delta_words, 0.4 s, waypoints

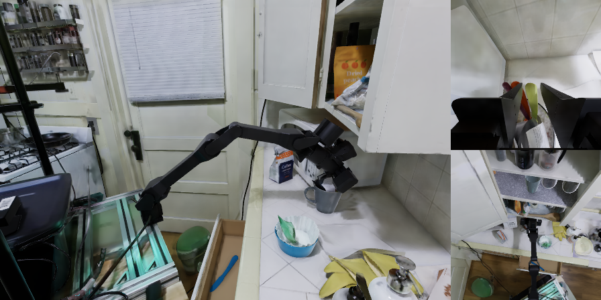R 395 365 650, 80 59 11, -2 22 -98, 30. Camera 510, -2 36 93, 100 4 0

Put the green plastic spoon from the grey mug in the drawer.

R right 3 down 9 near 1 tipnear 1 cw 3 tipright 1 close 5
